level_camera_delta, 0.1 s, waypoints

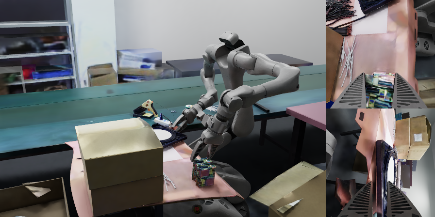R 75 790 1792, -68 34 -65, -25 -94 -24, 38. L 175 731 1302, -34 93 15, 88 26 40, 79. Camera 822, 0 34 94, 100 0 0

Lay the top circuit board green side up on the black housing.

R500500500500500500502 L502502499499500499459
